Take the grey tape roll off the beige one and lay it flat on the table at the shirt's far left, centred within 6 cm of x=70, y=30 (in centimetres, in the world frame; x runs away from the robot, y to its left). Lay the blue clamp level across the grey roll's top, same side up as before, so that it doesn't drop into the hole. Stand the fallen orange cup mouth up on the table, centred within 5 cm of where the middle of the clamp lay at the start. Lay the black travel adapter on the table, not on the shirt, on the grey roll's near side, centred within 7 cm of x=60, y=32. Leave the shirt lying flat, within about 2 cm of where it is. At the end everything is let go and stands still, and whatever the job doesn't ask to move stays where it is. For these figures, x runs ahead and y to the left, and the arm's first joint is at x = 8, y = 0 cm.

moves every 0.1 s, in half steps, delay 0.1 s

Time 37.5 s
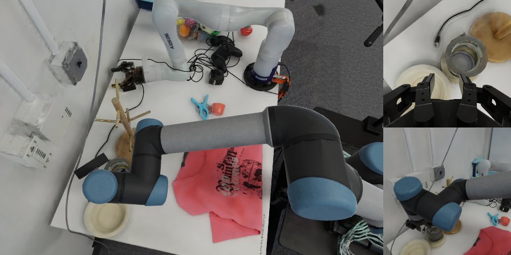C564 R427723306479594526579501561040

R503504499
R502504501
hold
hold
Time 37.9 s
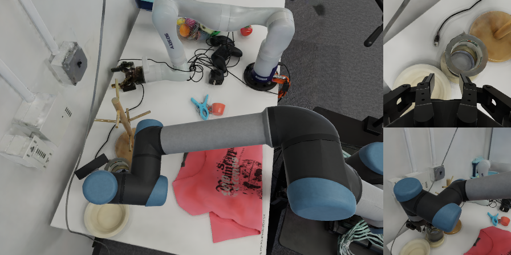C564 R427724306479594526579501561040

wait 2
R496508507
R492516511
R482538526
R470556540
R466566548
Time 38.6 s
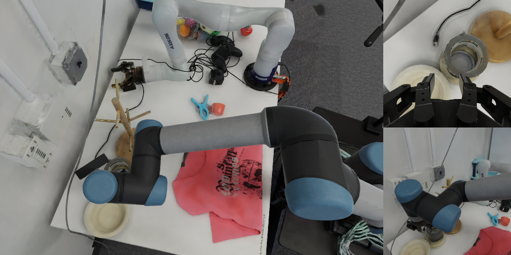C564 R427726307480594526579500561040

R463572548
R469572542
R471570537
R475568530
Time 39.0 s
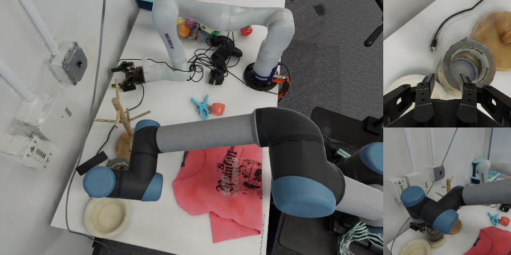C564 R423735313480594526579500561040

R477568526
R482556522
R483546518
R489530512
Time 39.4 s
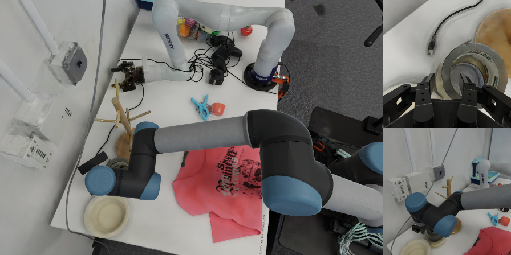C564 R421743316480594526579500561040

R491518509
R494508506499500502460
R495500504499500502460
R496498503499500502460
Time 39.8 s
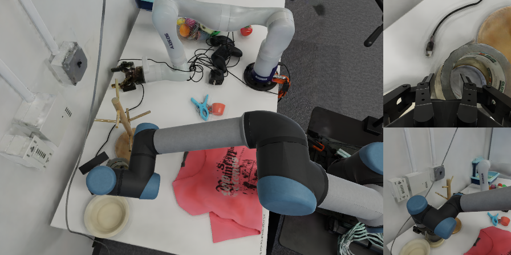C564 R420746317480594526579500561040

R496496503
R497498501500500500472
R497498501500500500484
R497490501500500500484
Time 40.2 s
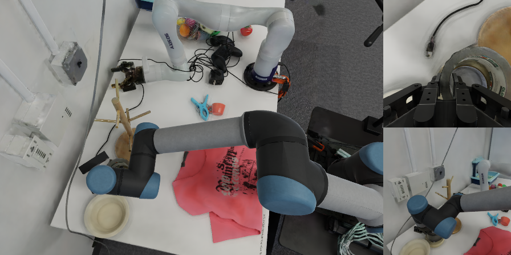C564 R420746317479594526579501561016

R499480502500500500484
R507464499
R514446494
R528442490
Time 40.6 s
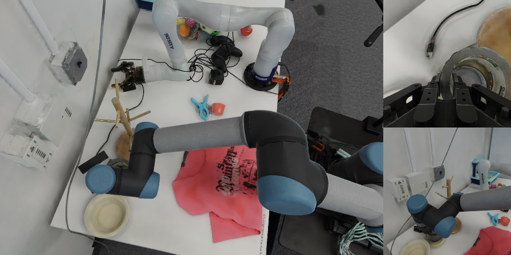C564 R420745317480594526579501561016

R540444485
R541454483
R538464484
R526474489
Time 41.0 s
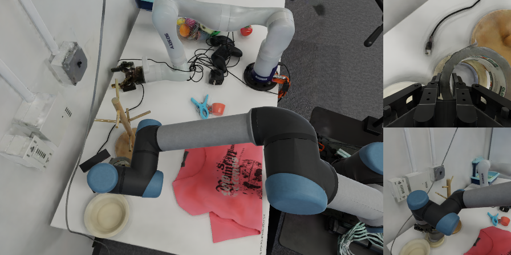C564 R424740316480595526579500561016

R516480491
R508486493
R505488496
R502488496
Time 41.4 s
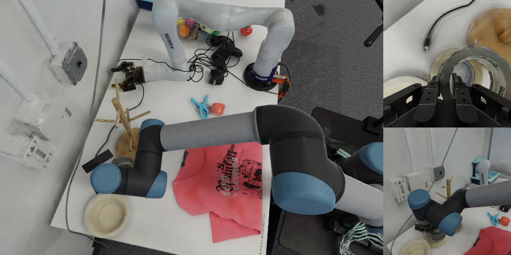C564 R426738315480595525579500561016

R502490496
R502490496
R501492498
R501496498
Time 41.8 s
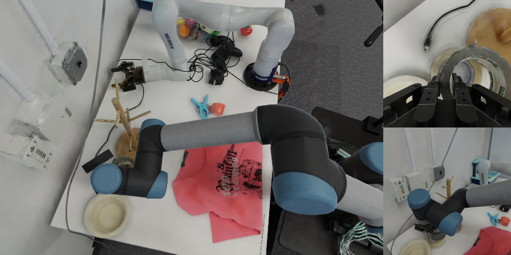C564 R426737315479594526579501561016

hold
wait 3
R508502493500504500490
R516502483500506500490
R542502459500518500490
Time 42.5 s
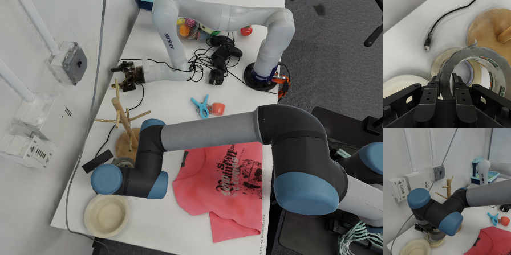C564 R427737314479594526579501561016

R563502436500526500490
R592508406500540500490
R613516381500550500490
R624530364500560500490
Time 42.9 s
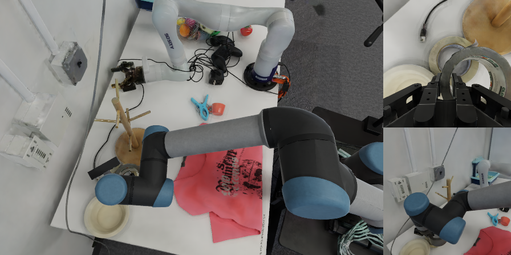C564 R433737307482594528585501553016

R628542355501564498490
R617548363501562498490
R607552373501558498490
R579556406501544498490
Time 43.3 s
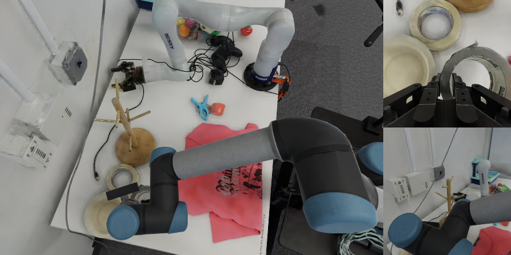C564 R447741291490594531595501530016

R555558434502530501490
R534554461500518500490
R519552481501510498490
R512540490
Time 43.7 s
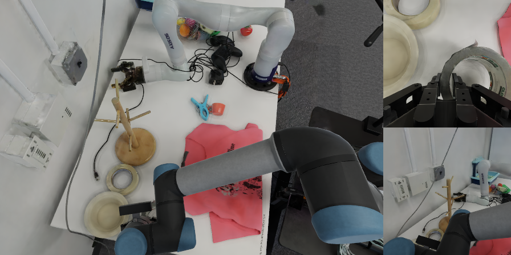C564 R455747281494594533599501515016

R506530497
R505520498
R503514499
R503512499
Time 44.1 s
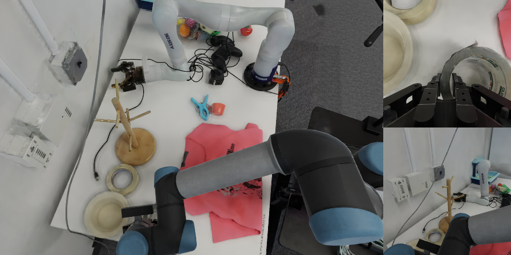C564 R456750280495594533599501514016

R502510501
R502506501
hold
hold
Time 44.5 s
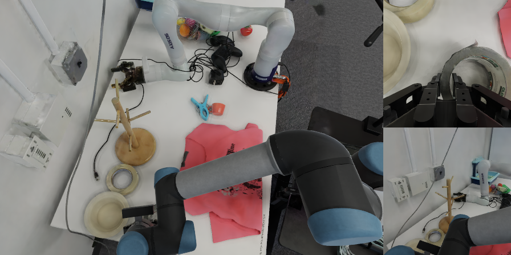C564 R456751280495594533599500513016

hold
hold
R500498500500500500524
R500498500500500500524
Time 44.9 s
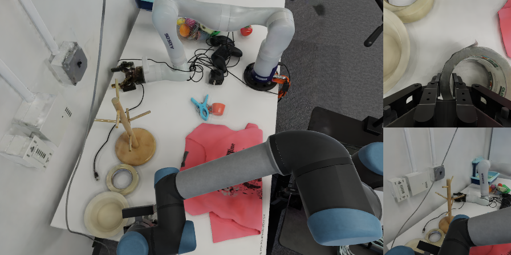C564 R456752280496594533599500513016

R498498499499500502524
R498498499499500502524
R498486499499500502518
R500474500
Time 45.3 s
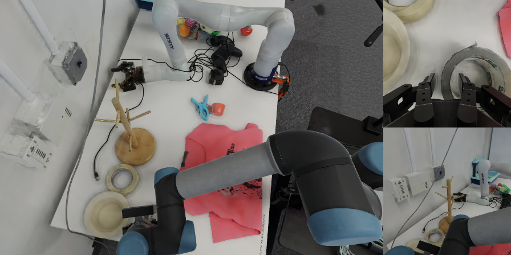C564 R456752280495594533599500513039

R500440500
R501410503
R515398533500504500500
R525394563500506500500
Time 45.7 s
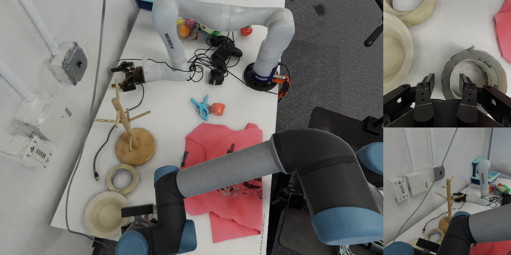C564 R456746280495594533599500513040

R545418607500510500500
R562444644500514500500
R573466670500516500500
R579480684500518500500
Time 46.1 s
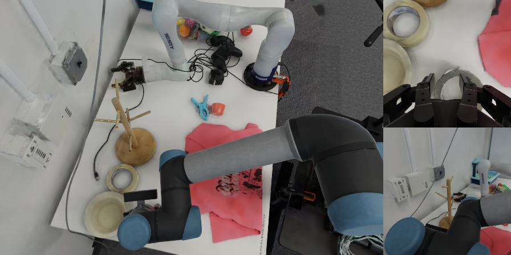C564 R461736291497594533600500510040

R583488691500518500500
R585492694500518500500
R587492695500518500500
R587494695500518500500
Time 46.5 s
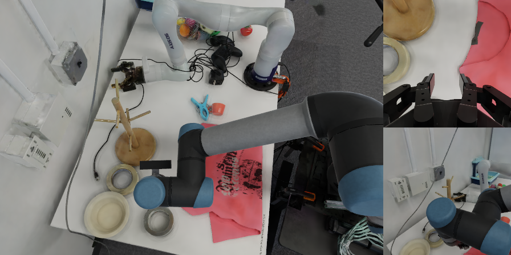C564 R470735314499594533600500503040

R587494695500518500500
R587494695501518503500
R587494695501520503500
R587494695501520503500
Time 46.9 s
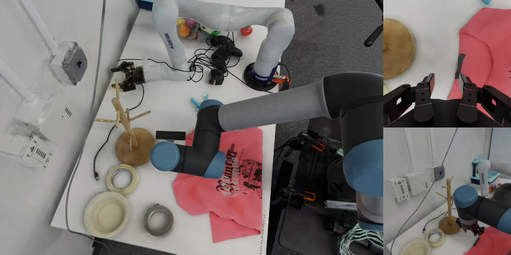C564 R480734337502594533600500495040

R587494695500520500500
R587494695500518500500
R587494695500518500500
R587494695500518500500
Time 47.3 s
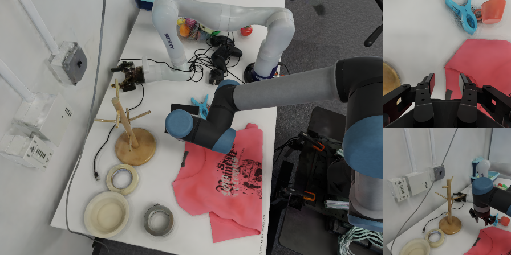C564 R490734361504594533599500487040

R583494686500518500500
R578494677500518500500
R567494651499514502500
R558496630499512502500
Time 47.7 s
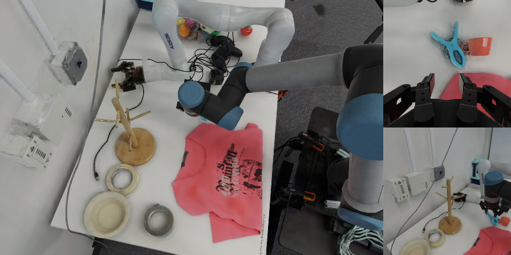C564 R500733383507594533598500480040

R545496598499510502500
R533496574500508500500
R522498548
R513498527
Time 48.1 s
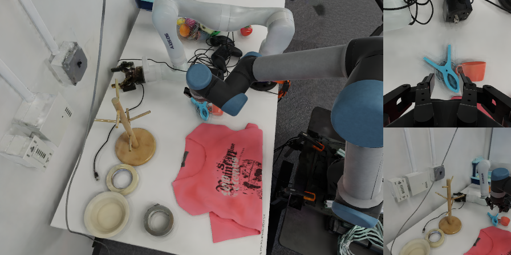C564 R506733396508594532597500475040

R506498514
R503498508
R500498504
R500498504
